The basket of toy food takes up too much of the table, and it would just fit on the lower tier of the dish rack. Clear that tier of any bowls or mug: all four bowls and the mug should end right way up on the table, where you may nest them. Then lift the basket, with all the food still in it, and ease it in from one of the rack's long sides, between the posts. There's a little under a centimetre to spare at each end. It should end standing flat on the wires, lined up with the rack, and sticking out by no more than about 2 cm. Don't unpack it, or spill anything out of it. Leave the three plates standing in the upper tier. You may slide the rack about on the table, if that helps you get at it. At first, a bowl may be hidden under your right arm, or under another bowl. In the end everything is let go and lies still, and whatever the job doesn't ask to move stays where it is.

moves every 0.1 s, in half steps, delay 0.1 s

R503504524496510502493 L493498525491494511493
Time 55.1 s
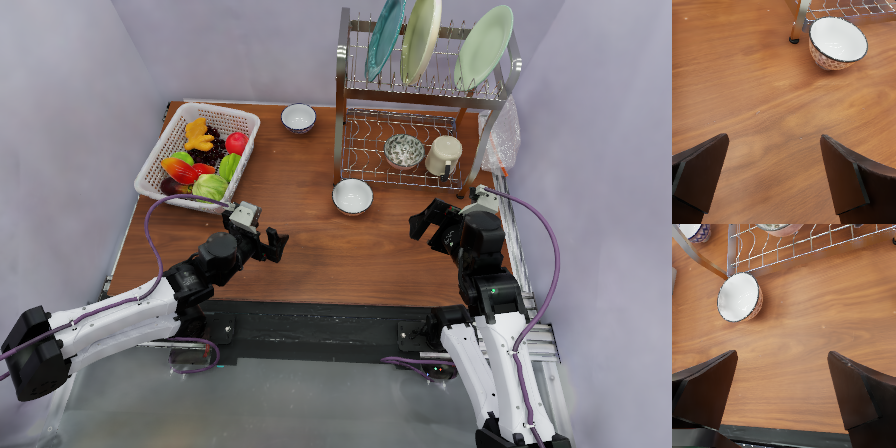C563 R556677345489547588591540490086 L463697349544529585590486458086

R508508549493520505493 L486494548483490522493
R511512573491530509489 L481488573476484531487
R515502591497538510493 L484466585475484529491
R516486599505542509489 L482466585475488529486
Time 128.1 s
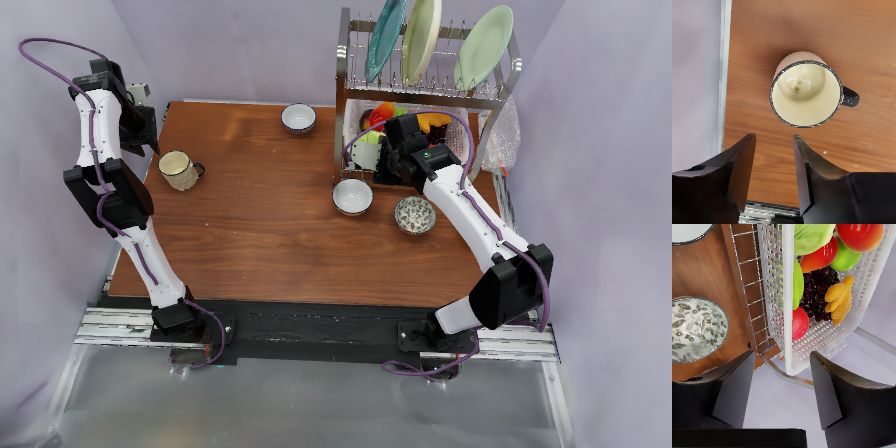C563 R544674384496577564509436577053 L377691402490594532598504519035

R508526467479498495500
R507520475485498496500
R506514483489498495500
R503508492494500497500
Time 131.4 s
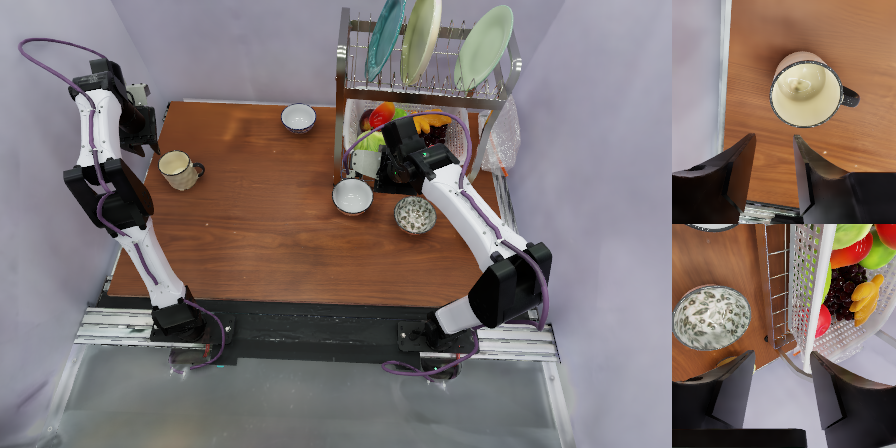C563 R545678379498583556507444583053 L377691402490594532598504519035

hold
hold
hold
hold
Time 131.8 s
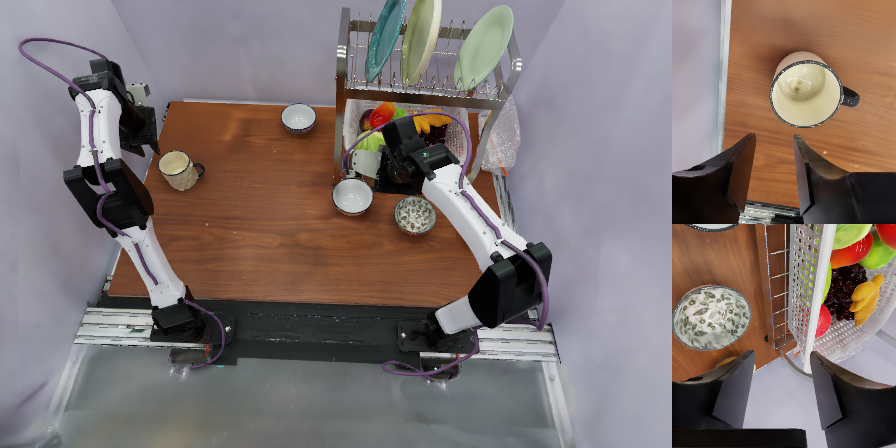C563 R545678379498583556508444583053 L377691402490594532598504519035

done
